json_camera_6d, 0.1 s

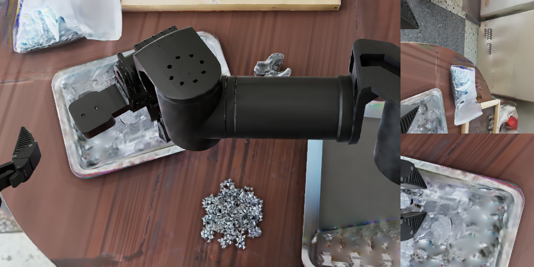R -69 -21 983, 0 31 95, -51 -82 26, 37. L -313 -3 860, -6 -58 81, 99 -10 0, 108. Camera 945, 0 -31 -95
{"right": {"position": [-0.069, -0.021, 0.983], "rotation": [-0.858, 0.486, -0.164, -0.513, -0.817, 0.265], "gripper": 0.037}, "left": {"position": [-0.313, -0.003, 0.860], "rotation": [-0.084, -0.807, -0.585, 0.995, -0.102, -0.002], "gripper": 0.108}}

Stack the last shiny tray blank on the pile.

{"right": {"position": [-0.068, -0.023, 0.977], "rotation": [-0.859, 0.487, -0.157, -0.512, -0.815, 0.270], "gripper": 0.000}, "left": {"position": [-0.313, -0.003, 0.860], "rotation": [-0.084, -0.807, -0.585, 0.995, -0.102, -0.002], "gripper": 0.108}}
